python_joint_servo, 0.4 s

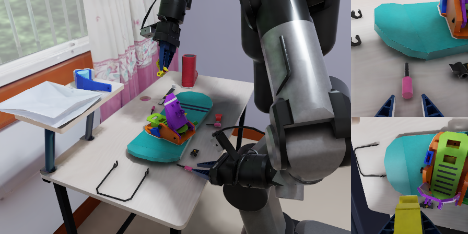R joints -101 -62 95 -107 67 -45 154, 349 -19 260, -1 47 -89, -10 -88 -46, 20. L joints 17 39 -74 -90 -103 64 -39, 153 155 21, 92 -16 -35, -17 -99 0, 27. Camera -64 816 601, 35 -79 -50, -91 -41 0
right.servo_j([-1.765, -1.090, 1.656, -1.872, 1.174, -0.790, 2.691])
right.gripper.move(0.020)
left.servo_j([0.301, 0.677, -1.299, -1.572, -1.804, 1.120, -0.681])
left.gripper.move(0.027)

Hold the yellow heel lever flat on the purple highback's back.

right.servo_j([-1.758, -1.121, 1.661, -1.899, 1.204, -0.774, 2.662])
right.gripper.move(0.000)
left.servo_j([0.290, 0.746, -1.311, -1.615, -1.833, 1.105, -0.727])
left.gripper.move(0.025)
